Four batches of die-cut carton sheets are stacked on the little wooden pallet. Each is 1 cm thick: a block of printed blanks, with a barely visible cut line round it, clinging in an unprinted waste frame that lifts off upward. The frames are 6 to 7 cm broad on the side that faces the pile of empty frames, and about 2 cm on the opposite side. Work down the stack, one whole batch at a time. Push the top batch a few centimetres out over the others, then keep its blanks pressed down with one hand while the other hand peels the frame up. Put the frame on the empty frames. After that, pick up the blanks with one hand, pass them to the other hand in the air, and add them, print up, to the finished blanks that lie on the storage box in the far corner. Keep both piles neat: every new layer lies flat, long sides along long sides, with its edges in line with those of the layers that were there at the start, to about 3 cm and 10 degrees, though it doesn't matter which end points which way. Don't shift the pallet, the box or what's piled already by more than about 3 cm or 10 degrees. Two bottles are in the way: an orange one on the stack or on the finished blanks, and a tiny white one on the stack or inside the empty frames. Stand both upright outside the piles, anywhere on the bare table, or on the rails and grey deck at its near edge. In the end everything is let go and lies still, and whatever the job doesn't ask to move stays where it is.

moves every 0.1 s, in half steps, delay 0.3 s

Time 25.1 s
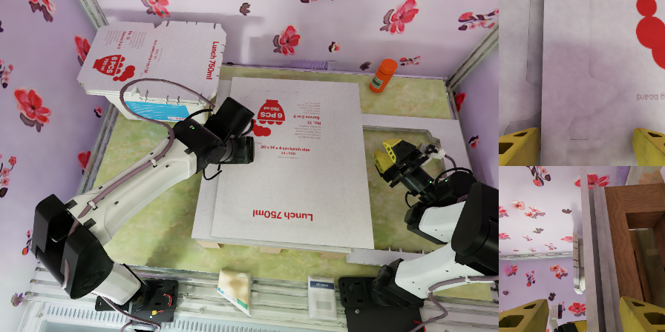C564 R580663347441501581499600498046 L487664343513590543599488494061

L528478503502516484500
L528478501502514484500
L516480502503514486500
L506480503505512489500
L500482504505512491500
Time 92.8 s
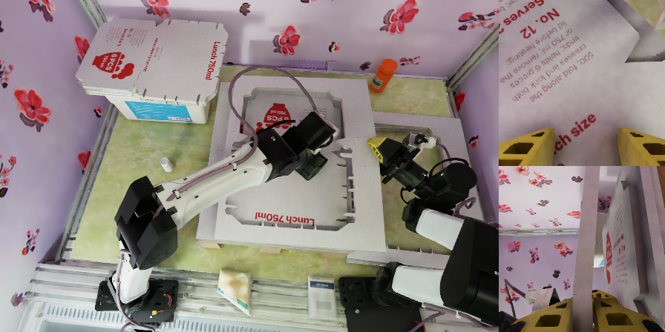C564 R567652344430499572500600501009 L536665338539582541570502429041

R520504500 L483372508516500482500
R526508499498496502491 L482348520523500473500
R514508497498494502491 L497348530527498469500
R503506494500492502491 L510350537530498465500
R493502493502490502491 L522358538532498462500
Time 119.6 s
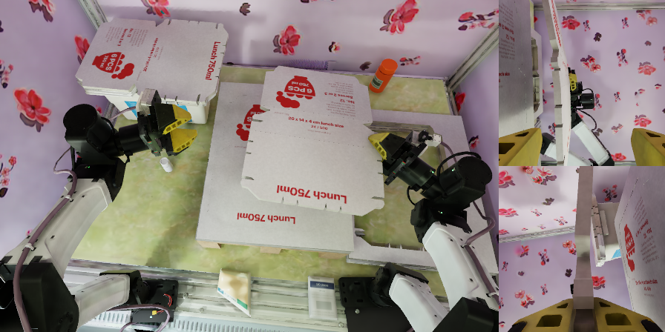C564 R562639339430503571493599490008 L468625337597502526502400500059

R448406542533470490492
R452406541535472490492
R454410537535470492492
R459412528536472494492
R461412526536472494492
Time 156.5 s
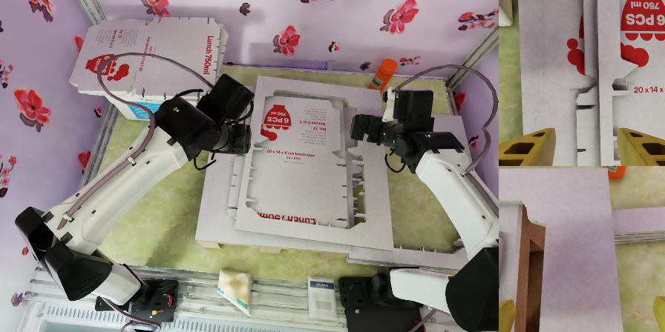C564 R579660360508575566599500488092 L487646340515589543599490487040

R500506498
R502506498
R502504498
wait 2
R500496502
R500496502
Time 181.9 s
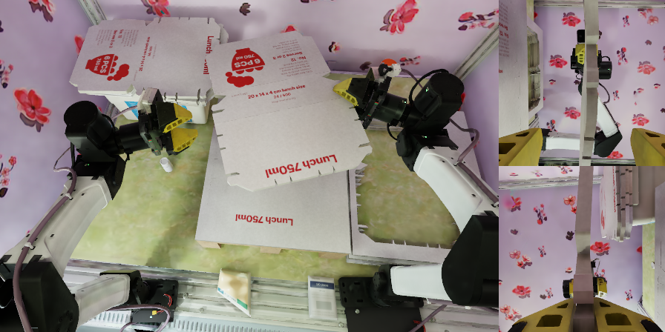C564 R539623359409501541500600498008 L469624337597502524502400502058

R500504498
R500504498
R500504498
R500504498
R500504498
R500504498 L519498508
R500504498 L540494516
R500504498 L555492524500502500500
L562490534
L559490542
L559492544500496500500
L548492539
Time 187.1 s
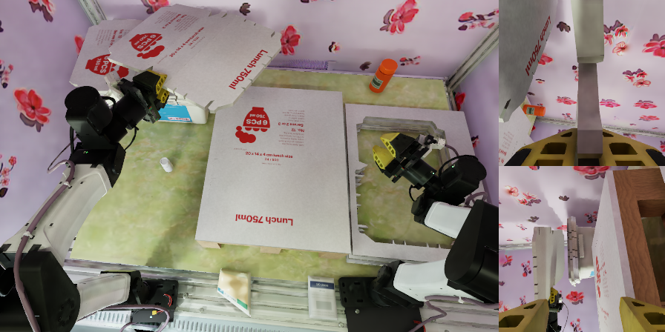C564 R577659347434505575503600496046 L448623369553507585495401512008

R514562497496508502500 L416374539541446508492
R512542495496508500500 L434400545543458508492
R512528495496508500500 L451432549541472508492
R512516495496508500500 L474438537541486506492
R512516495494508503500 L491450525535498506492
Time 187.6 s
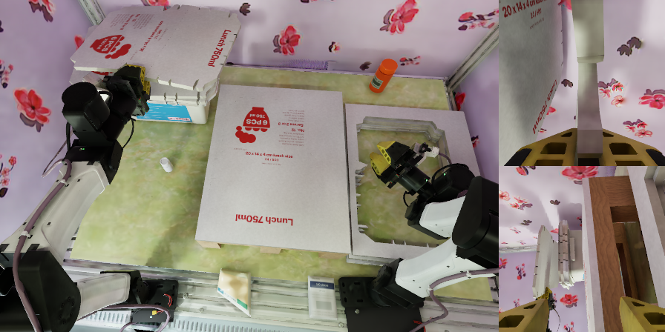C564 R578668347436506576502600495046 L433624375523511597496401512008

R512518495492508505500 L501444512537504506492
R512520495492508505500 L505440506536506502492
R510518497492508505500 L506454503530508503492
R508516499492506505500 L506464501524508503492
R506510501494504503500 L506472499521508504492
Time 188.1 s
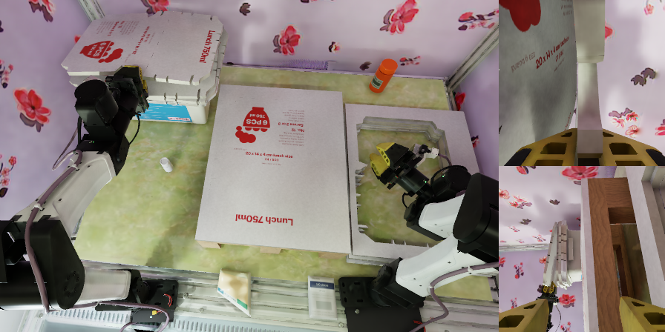C564 R578669347436505577504600497046 L428632381512515598498401515008

R504506504496504502500 L506478499518508502492
R502506504 L506482501516508502492
R502506502 L508486499512508503492
L508490497510508503492
L509496493506508503492
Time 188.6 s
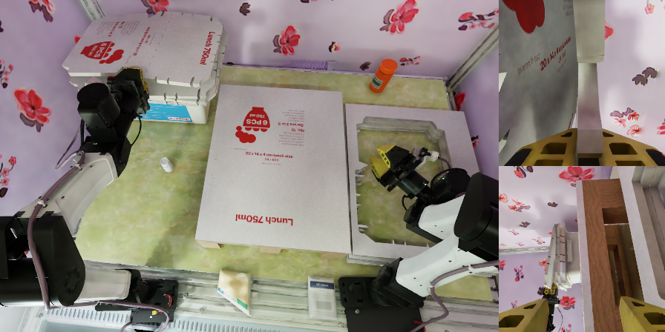C564 R579671346437506578503600495046 L428634381512514598499401514008

L511500491502508504492
L511504491500510502492
L513506489500510502492
L513504489500510502522
L511504491500510502522
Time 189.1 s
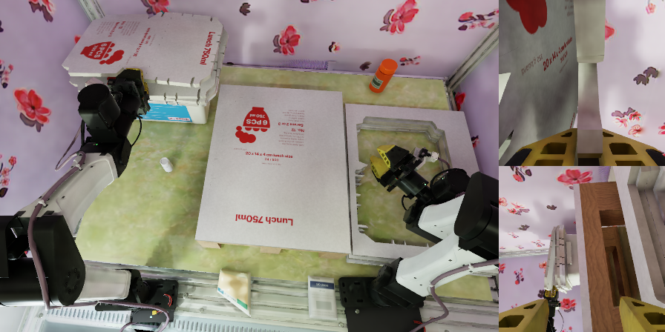C564 R580671346438506578502600494046 L428634381512514598500401514008

L511504491500510502517
L513506489498510502500
L513506491498508502500
L511506491498508502500
L509504491498508500500
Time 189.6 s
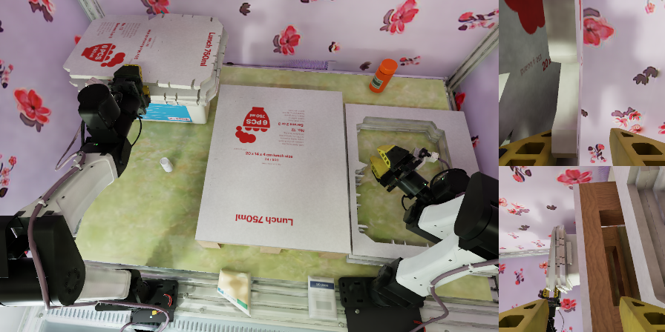C564 R580671346438506578502600493046 L428634381512514598500401514030

L509502491500506500500
L505498493
L502498496
hold
hold
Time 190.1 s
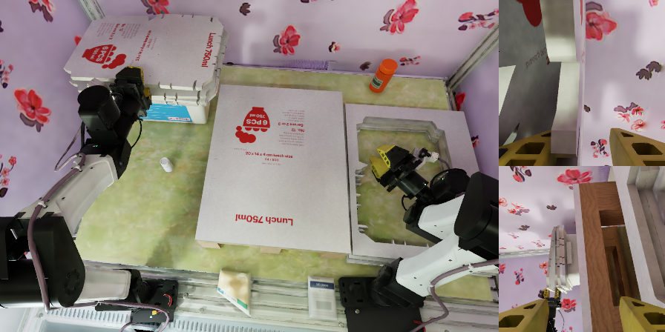C564 R580671346438506578502600493046 L429635380515515598501401515030

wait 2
L498500504484498502509
L499500508466498504509
L499500512452498505513
L499500514443498508508
L501518506435500509512
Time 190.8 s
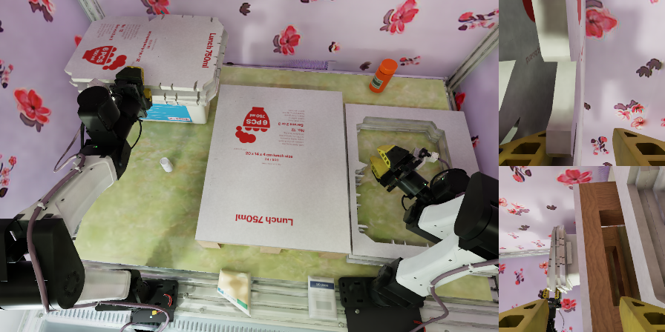C564 R580671346438506578502600493046 L429635380515517597502401517036

L500546502426498508508
L500582496416498509507
L499606488409496510500
L493610473409496510500
L492606459411496511500
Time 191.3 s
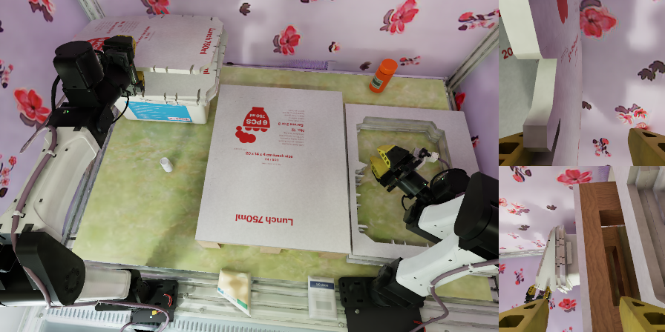C564 R580671346438506578502600493046 L430621383515535592506406534055

L490602427421496510500
L487598399427496510500
L483590379439496509500
L483562373452496507500
L488542383464496506500
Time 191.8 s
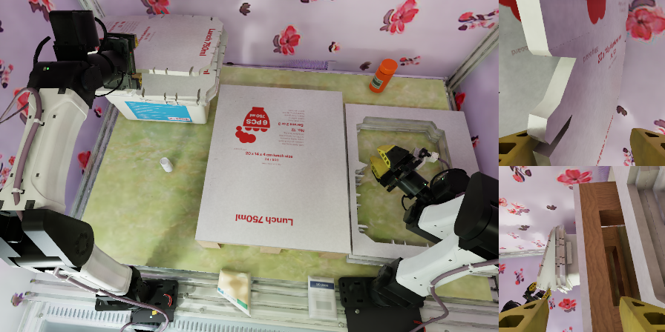C564 R580671346438506578502600493046 L429627382514564575509423564057

L499564394461506512500
L510596408456518521500
L526626425451528529500
L539630432451534533500
L550618436456540537500
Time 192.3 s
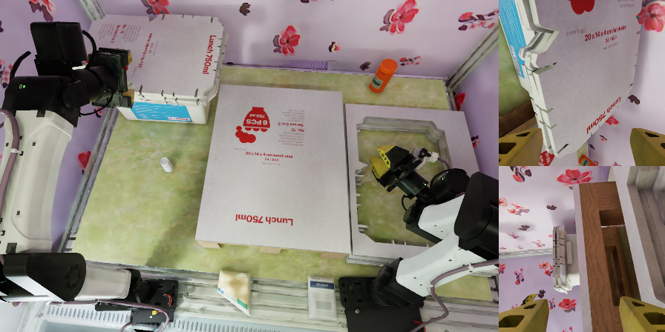C564 R580671346438506578502600493046 L429622367513567573513426565058

L548608439460542538500
L542602439464542540500
L538602442464542542500
L538600442466542542500
L538598446468542544500
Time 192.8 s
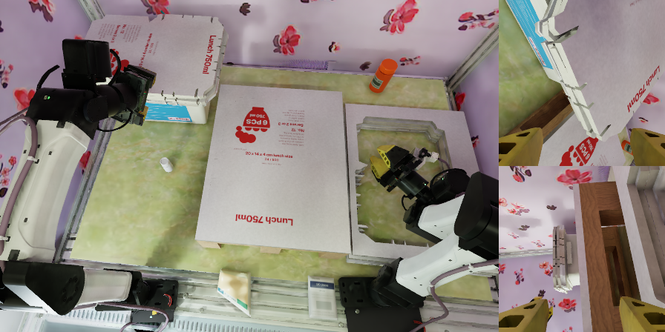C564 R580671346438506578502600493046 L439631361517573566541434563058

L538598446470542543500
L537594448472544543500
L535590450474544543500
L533588450476544543500
L533590452477544545500
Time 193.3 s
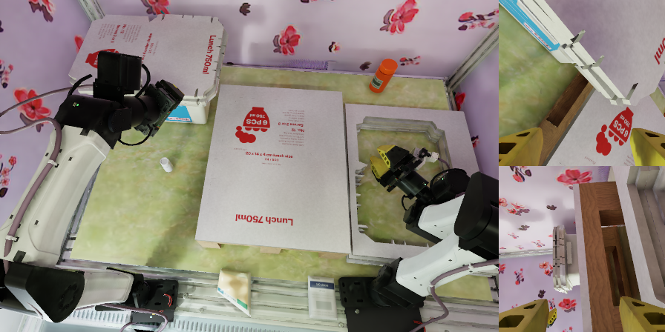C564 R580671346438506578502600493046 L450638357520578560570446547058

L533592450477544545500
L533592452477544545500
L531596452477542547500
L527600455477542547500
L526606457477544549500
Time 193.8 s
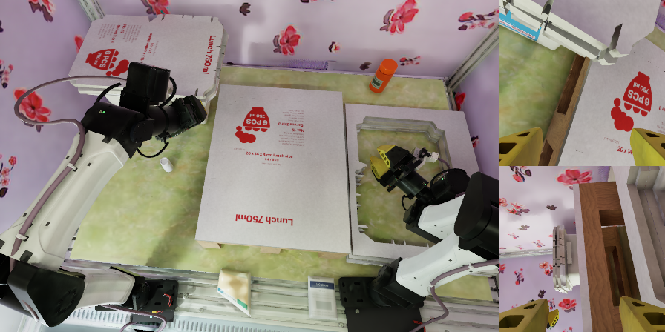C564 R580671346438506578502600493046 L461642353523580556589460521058

L522614459477540547500
L518618462475534545500
L506614465472522539500
L499612470471512533500
L491610471471504529500
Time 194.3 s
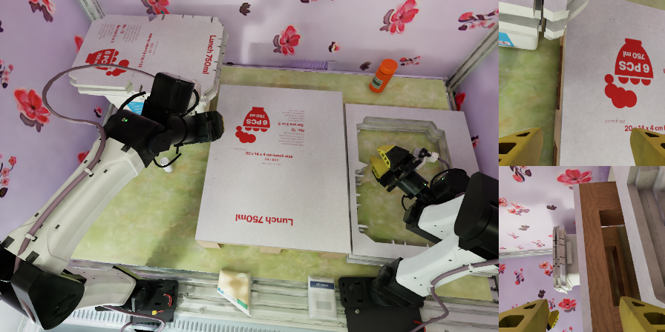C564 R580671346438506578502600493046 L471646349525580555597475492058

L489610471470500525500
L489610469469498525500
L489608471468496523500
L489606471470496523500
L487606469470496523500
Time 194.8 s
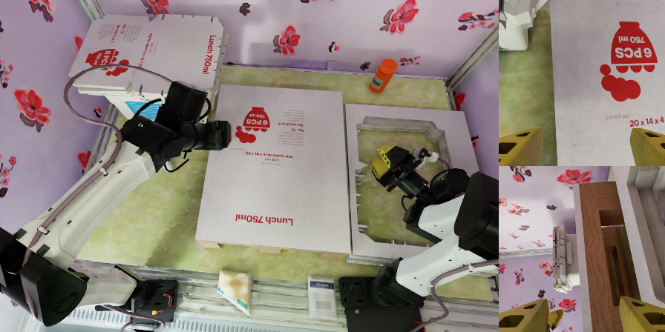C564 R580671346438506578502600493046 L474651348524581554597482484058

L484606467468494523500
L482598468468494521500
L482594468468494521500
L481592468468494521500
L480590466468494521500
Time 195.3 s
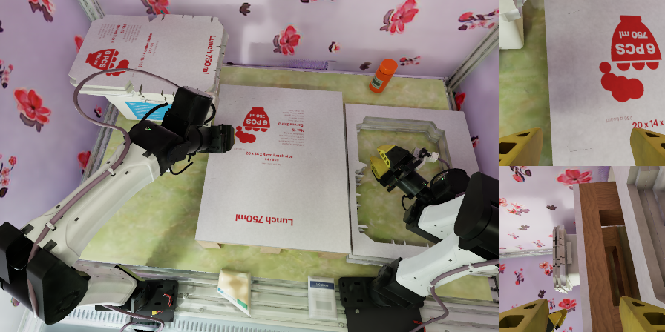C564 R580671346438506578502600493046 L476654349524581554597482483058

L478592466468494521500
L478592464466494524500
L478584466468494521500
L479562468474494517500
L479540468479496512500
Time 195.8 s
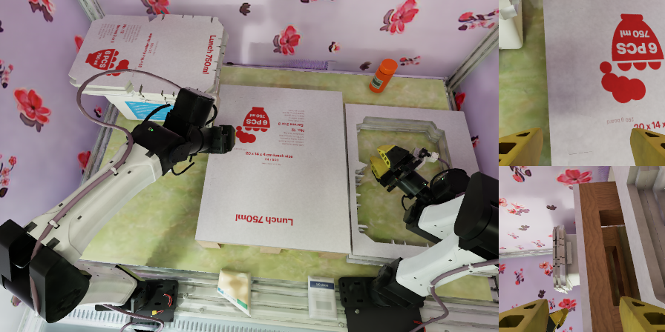C564 R580671346438506578502600493046 L476657349523582553597484483058

L481524472483498510500
L485518475487500507500
L490512481490500505500
L495508488494500503500
L497504494
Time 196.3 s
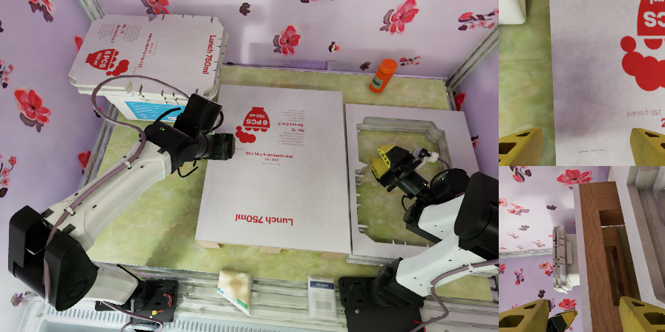C564 R580671346438506578502600493046 L475664346517587546598488486058

hold
hold
hold
hold
L502510500
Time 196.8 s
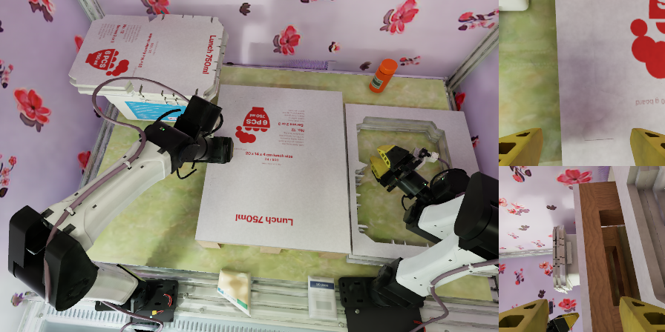C564 R580671346438506578502600493046 L473666344515589543599490487058

L502520500
L504528500
L509526505
L528508513510502495500
L540498516510502495500
L553492510507500489500
L561488510504500481500
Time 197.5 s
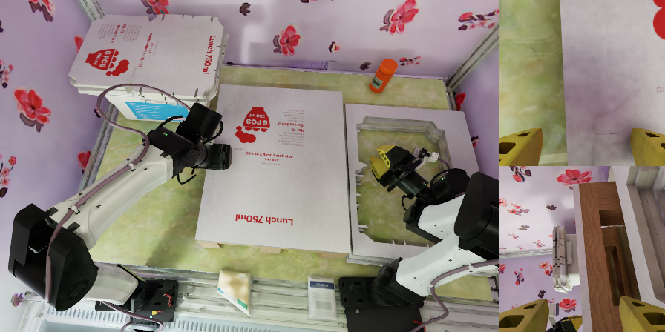C564 R580671346438506578502600493046 L472671342513591540599491487058

L573484508501500476500
L589480507501502470500
L609480505501506470500
L627478503503510472500
L647478501503514470500
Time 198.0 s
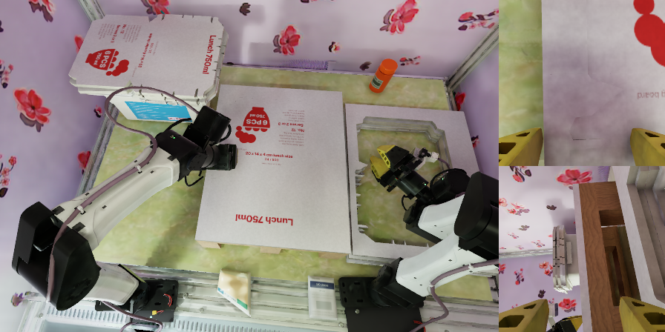C564 R580671346438506578502600493046 L476671342512590542599491491058

L645478501504516465500
L643480501504520459500
L665482499503524453500
L665480499503526451500
L663482499503528451500
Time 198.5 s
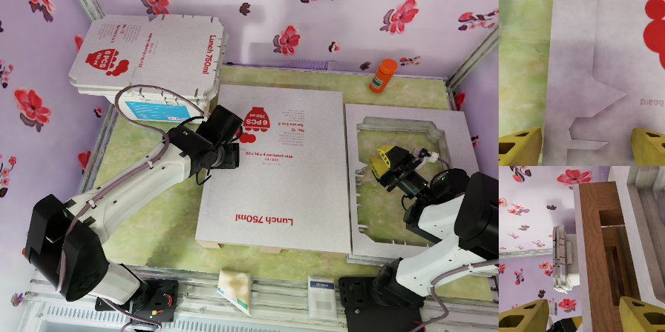C564 R580671346438506578502600493046 L476671342501591542600499499059

L663482499504530447500
L663482499504530445500
L635486498501526454500
L573490506497514468500
L521496510496508484500
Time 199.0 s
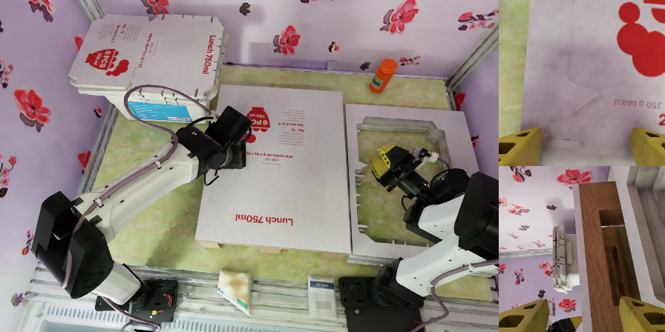C564 R580671346438506578502600493046 L484670342506589544600495495058

L487500509497504494500
L468502505498504502500
L466502506
L458504506501502508500
L450504505503502512500
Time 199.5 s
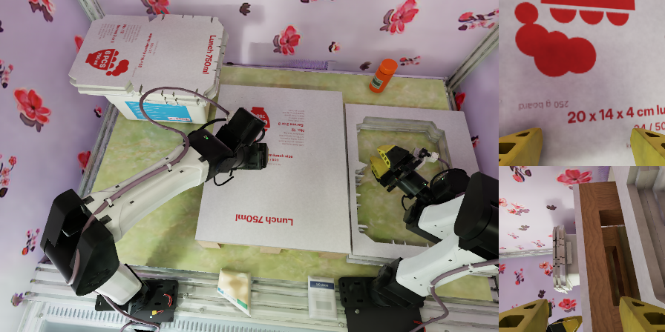C564 R580671346438506578502600493046 L496669341523588542597480487058

L444506506503500514500
L440506506503498514500
L434506507502496516500
L432508503502496518500
L432508501500498520500
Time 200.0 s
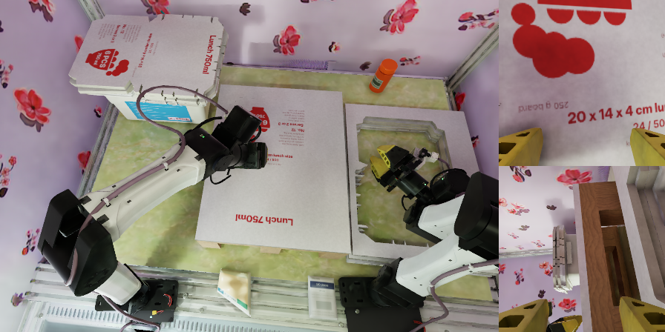C564 R580671346438506578502600493046 L496668342526587541596478485058

L435508497500498518500
L439508496500496518500
L445508492500496518500
L447508492500496516500
L447508492500496516500
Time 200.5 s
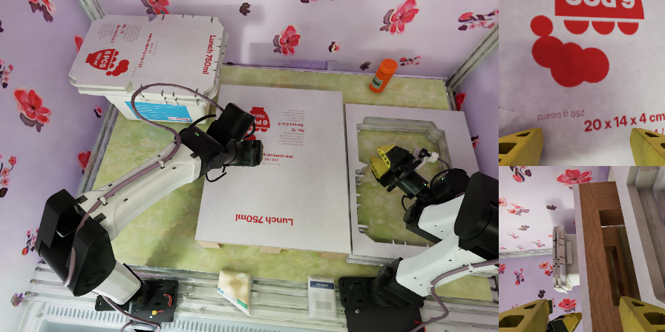C564 R580671346438506578502600493046 L493668344526587542597479485057

L447508492498496516500
L451506493498496516500
L465506494497498514500
L479504490497500510500
L489502491497500506500
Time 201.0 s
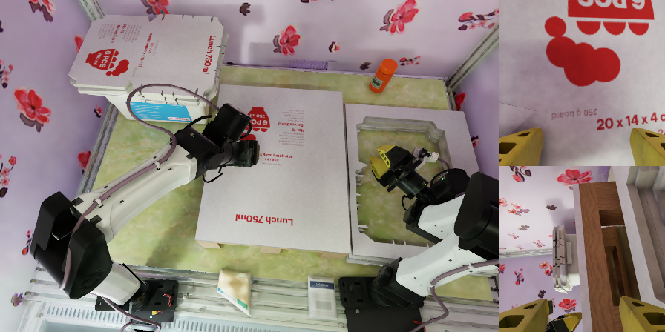C564 R580671346438506578502600493046 L490668344524587543597481485057

L495502492
L499500494
L502500496
L504500496
L504500498
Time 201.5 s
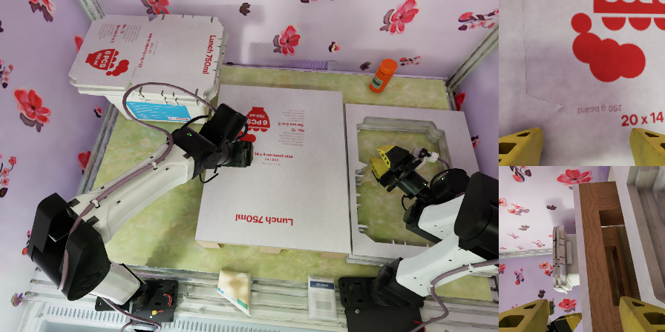C564 R580671346438506578502600493046 L486669344518588544598487486057

L504500498
L504500498
L504500498
L504500498
L504500498
L504500498
L490462499505500493500
L474422501511500491500
L452424505508500497500
L452432517510502499500
L463448526508506501500
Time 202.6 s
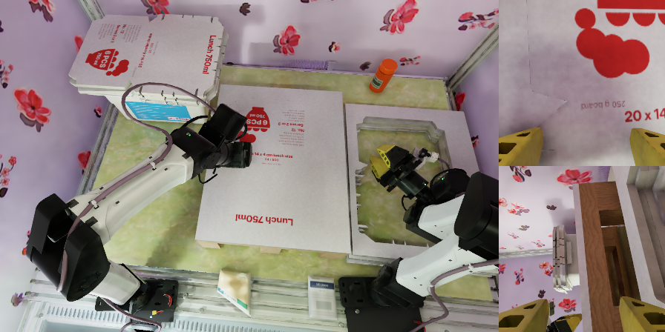C564 R580671346438506578502600493046 L484669342517589542598488487057

L477458529510508501500
L499466528514508497500
L515474531517508492500
L525478531519508490500
L525484531519506490500
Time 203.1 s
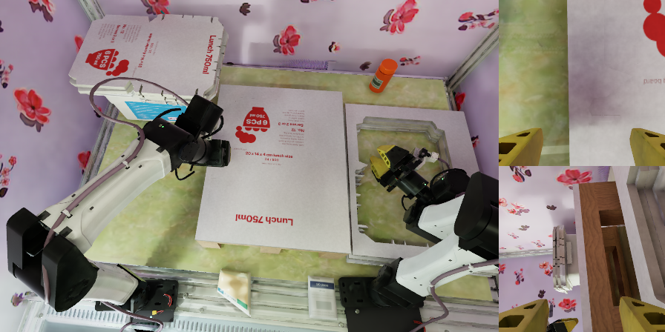C564 R580671346438506578502600493046 L471665340510593536599493490057

L526488533519506490500
L528490535521506490500
L532488539523506488500
L533486543525506487500
L535478545525506487500
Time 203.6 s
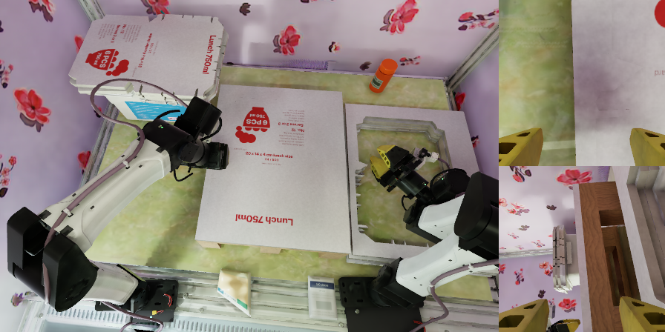C564 R580671346438506578502600493046 L470667339509594533599494489057

L535474545525506487500
L535472545525506487500
L535472543525506487500
L535472543525506487500
L533472543523506488500
